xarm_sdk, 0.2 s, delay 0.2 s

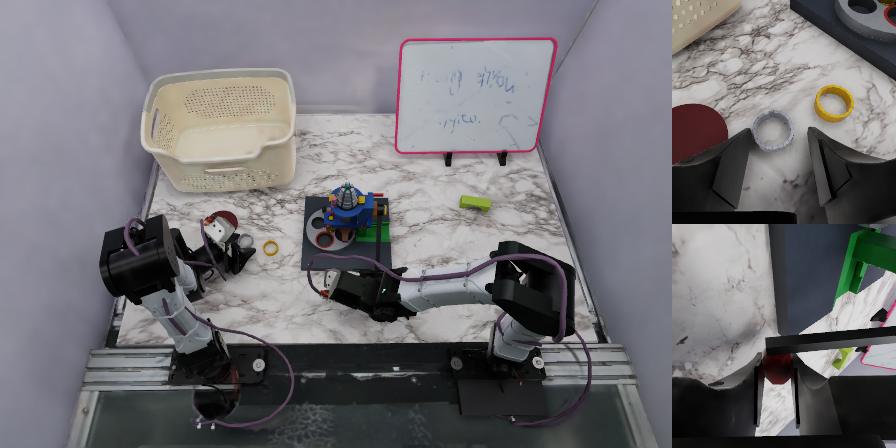R 193 -76 40, 64 -1 -77, 77 -5 64, 24. L 300 275 19, 70 -67 -27, -69 -73 3, 57. Camera -168 55 940, 49 -1 -87, -1 -100 1
right.set_servo_cartesian([193.2, -76.3, 40.1, 140.5, -1.5, 87.7])
right.set_gripper_position(220)
left.set_servo_cartesian([300.4, 274.8, 18.6, 174.6, -74.5, -38.2])
left.set_gripper_position(523)

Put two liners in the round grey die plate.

right.set_servo_cartesian([193.9, -78.5, 40.1, 140.2, -0.2, 88.1])
right.set_gripper_position(0)
left.set_servo_cartesian([305.6, 277.3, 21.3, 178.1, -75.0, -41.4])
